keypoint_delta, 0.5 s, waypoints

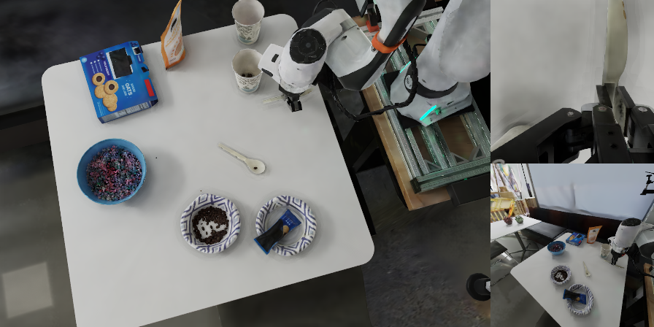R 111 1076 521, -3 98 18, 25 18 -95, 11. Camera 1126, 0 96 29, 100 0 0

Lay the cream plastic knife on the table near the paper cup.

R496524502498504486493499506
